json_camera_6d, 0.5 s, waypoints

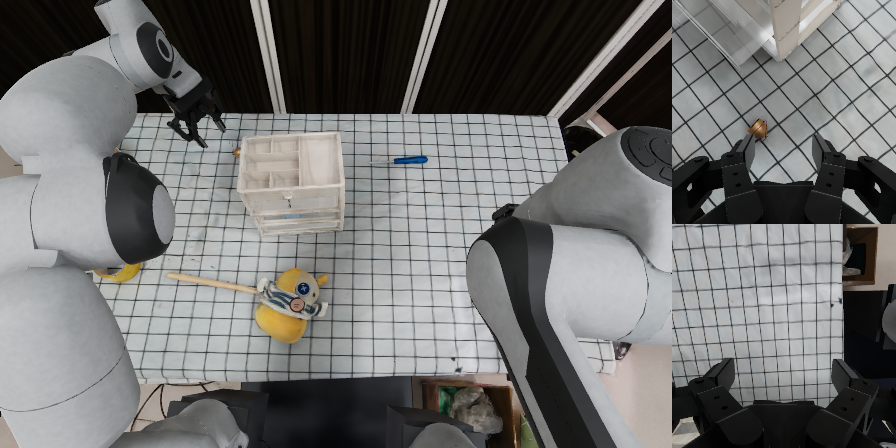R 253 69 587, -2 38 93, -9 92 -38, 85. L -311 -223 904, 26 54 80, -64 72 -28, 52. Camera 885, 1 -37 -93
{"right": {"position": [0.253, 0.069, 0.587], "rotation": [0.995, 0.094, -0.016, -0.093, 0.922, -0.377], "gripper": 0.085}, "left": {"position": [-0.311, -0.223, 0.904], "rotation": [0.721, 0.441, -0.535, -0.642, 0.715, -0.276], "gripper": 0.052}}

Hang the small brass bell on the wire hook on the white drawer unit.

{"right": {"position": [0.253, 0.069, 0.587], "rotation": [0.995, 0.094, -0.016, -0.093, 0.922, -0.377], "gripper": 0.085}, "left": {"position": [-0.327, -0.224, 0.928], "rotation": [0.776, 0.041, -0.629, -0.329, 0.878, -0.349], "gripper": 0.060}}
